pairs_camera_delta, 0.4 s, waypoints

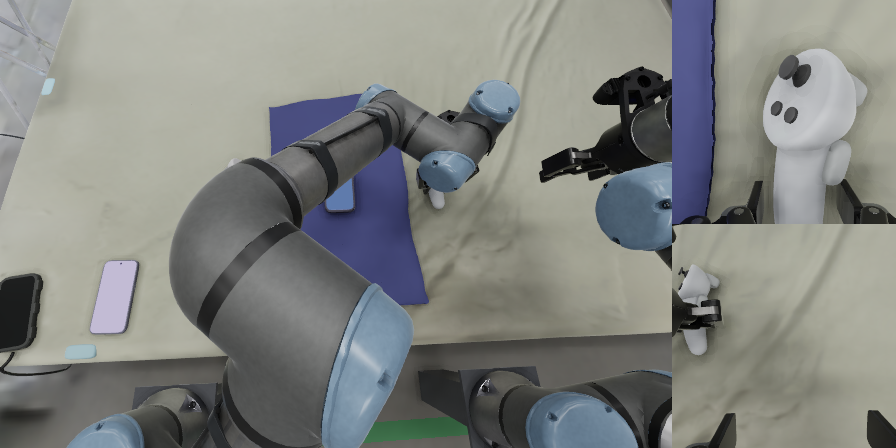R 417 -87 595, -3 18 98, 100 -4 4, 88. L 250 -90 816, -2 35 94, 99 -13 7, 53. Camera 751, 2 -35 -94

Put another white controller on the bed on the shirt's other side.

L: position x=-8 y=-25 z=-93 rotation rx=+0.0 ry=+0.1 rz=+0.0 grip=+17
